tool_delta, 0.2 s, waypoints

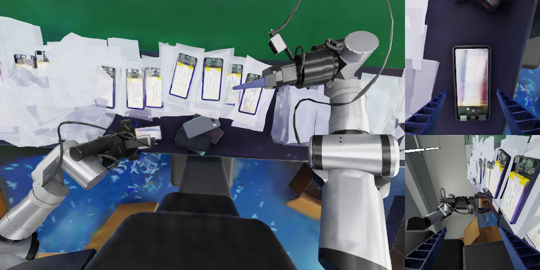R 93 522 16, -98 11 -15, 11 99 1, 89. L -247 682 -165, 28 96 3, 12 -1 -99, 83. Camera 716, -1 97 -23, 100 1 0

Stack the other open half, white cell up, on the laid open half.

R484507521489482479501 L507491463502509497505
